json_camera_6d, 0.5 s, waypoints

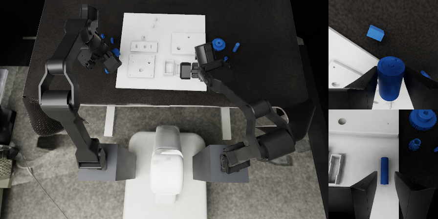R 153 -166 864, 1 -32 95, 100 1 -1, 23. L -228 -217 876, 14 11 98, -63 -76 17, 30. Camera 838, 0 -29 -96
{"right": {"position": [0.153, -0.166, 0.864], "rotation": [0.003, -0.948, -0.320, 1.000, 0.008, -0.013], "gripper": 0.023}, "left": {"position": [-0.228, -0.217, 0.876], "rotation": [-0.765, 0.643, 0.039, -0.629, -0.759, 0.170], "gripper": 0.030}}

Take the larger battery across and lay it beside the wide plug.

{"right": {"position": [0.152, -0.165, 0.865], "rotation": [0.010, -0.948, -0.318, 1.000, 0.013, -0.009], "gripper": 0.025}, "left": {"position": [-0.261, -0.227, 0.903], "rotation": [-0.487, 0.873, 0.022, -0.862, -0.484, 0.153], "gripper": 0.025}}
